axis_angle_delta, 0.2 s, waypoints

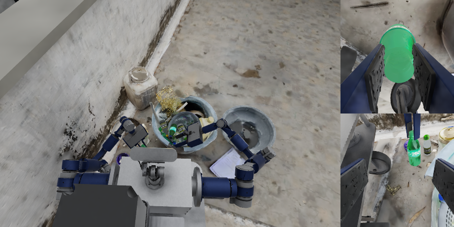R 343 -101 386, -15 81 -56, 95 -4 -31, 67. L 358 136 242, -15 -30 -94, 68 -72 12, 26. Camera -182 -49 1554, 53 0 -85, 3 -100 2

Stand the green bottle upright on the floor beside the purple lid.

right position: -0.3 0.1 -0.2; rotation: 0.54 -0.58 0.61 0.4; gripper: 6.7
left position: -0.8 4.9 -5.7; rotation: 0.89 -0.45 -0.04 12.2; gripper: 1.5
